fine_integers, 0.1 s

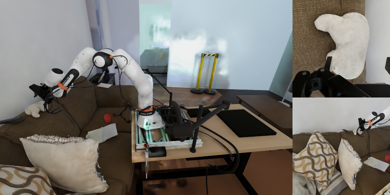R 840 -132 485, 66 -14 -73, 70 -24 68, 88. Camera 77 950 992, -8 -90 -43, -100 9 0
83970,-13195,48474,20141,14880,6462,8784

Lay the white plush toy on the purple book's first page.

84230,-12807,48258,20341,14860,6444,8738
